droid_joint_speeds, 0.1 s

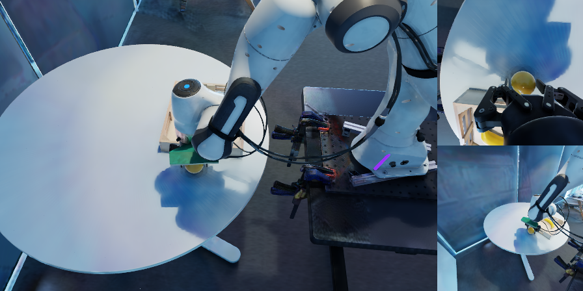R joints 19 40 -11 -120 20 159 75, 560 62 19, 0 0 -100, 99 14 1, 73. Camera 416 628 906, 7 -59 -80, -99 -11 0

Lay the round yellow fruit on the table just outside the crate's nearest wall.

[0.06, -0.18, -0.07, -0.08, -0.05, -0.11, 0.04, 0.13]
